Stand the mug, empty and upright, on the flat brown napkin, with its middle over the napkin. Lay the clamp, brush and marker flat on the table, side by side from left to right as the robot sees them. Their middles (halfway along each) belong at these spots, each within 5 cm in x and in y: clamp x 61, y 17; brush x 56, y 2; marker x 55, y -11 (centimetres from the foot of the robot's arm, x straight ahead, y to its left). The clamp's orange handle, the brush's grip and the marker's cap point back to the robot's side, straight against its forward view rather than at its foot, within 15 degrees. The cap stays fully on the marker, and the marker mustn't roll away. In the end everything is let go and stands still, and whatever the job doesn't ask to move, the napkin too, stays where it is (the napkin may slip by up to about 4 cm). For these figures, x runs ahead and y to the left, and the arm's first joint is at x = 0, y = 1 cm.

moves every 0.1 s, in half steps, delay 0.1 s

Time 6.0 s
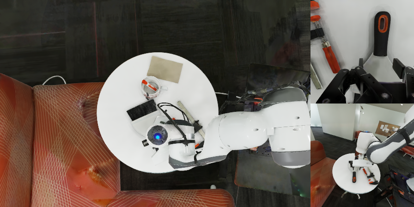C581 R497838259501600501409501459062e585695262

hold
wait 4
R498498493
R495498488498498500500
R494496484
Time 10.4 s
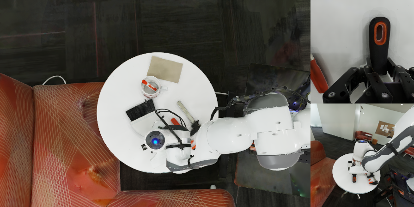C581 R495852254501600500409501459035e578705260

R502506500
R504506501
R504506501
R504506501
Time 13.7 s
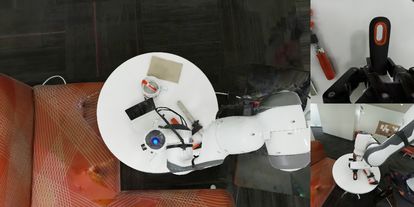C581 R495841254501600500409501459035e584698260

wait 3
R500468500
R500436500
R502394500
R510358501
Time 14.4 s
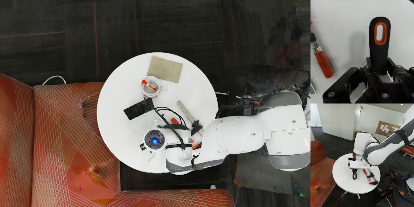C581 R494838254500600500409500459035e585697260

R512346518500488498490
R511346536501478496490
R509386560503464497490
R506424580501454496490
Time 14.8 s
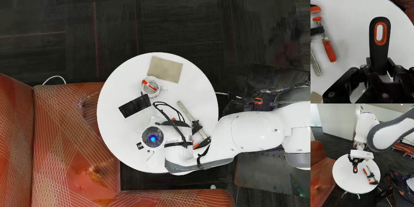C581 R491818257498600500411498455035e592689262

R500464591501448496490
R497488594501444494490
R491508591501442494490
R485522583501442494490
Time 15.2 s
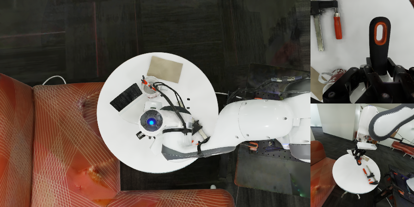C581 R490811270498600500423499436035e595686267

R488522555499456496490
R488544538499464496490
R489562526499468496490
R487574526499470498490
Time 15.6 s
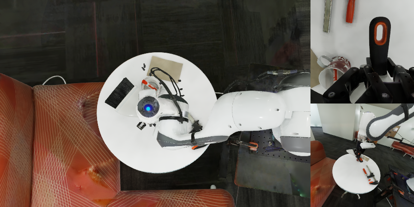C581 R489815281500600501437501422035e591689270

R485588519498476500490
R484596513498484501490
R486598505498488501490
R488598497498490501490
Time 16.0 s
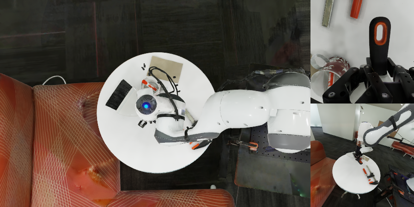C581 R489828284502600501444502417035e585695272

R487590495497492503490
R487578495497492503490
R486562497497494503490
R488550497497494503490
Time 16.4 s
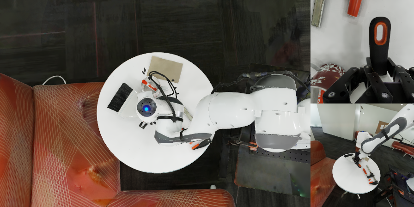C581 R489842284502600502445502417035e579703272

R488538497497494503490
R489532495497494503490
R489526495495494503490
R491516494495494503490
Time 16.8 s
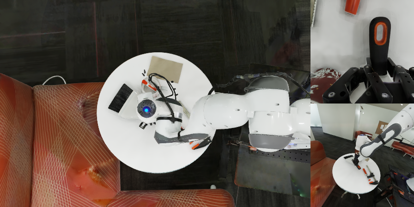C581 R488848284502600502445503417035e577707272

R491514494495494503490
R493514494495496503490
R493516494495496503490
R493520494495496503490
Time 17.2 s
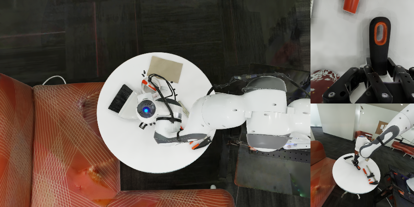C581 R488851284502600502445503416035e576709273

R493518494495496503490
R493512494495496503490
R493506494495496503490
R496506493495496503525
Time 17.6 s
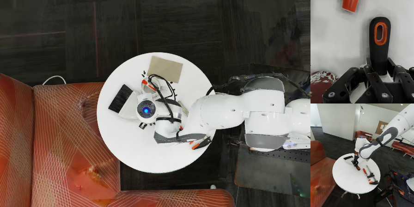C581 R488852285502600502445503416035e575710273

R496506493495496503525
R498504493495496503525
R499504496498496501518
R500502498498498500509
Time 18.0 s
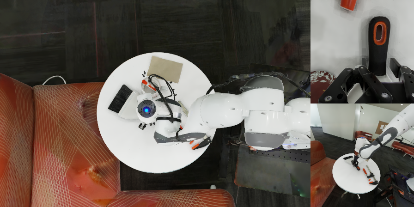C581 R487853284500600501446501416055e575710274

hold
hold
hold
hold
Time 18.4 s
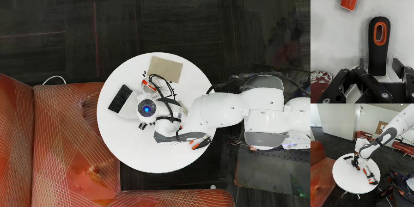C581 R487853284500600500447500415060e575710274

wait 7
R502468499
R504436499
R525412492500486500486
R550396484500472498486
R578414477500460498489
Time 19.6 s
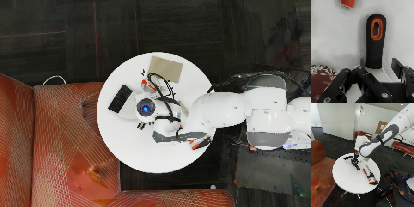C581 R485847283499600500450499414053e577707274

R600440472501452496500
R610464472503448497500
R611478477502446499500
R605484477504446501500
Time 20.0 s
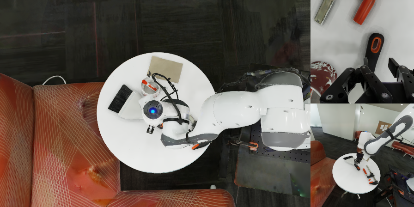C581 R495840279501600499471499404046e583698273

R602484479503446503500
R599484478503446505500
R597482477503444505500
R596480479503444505500
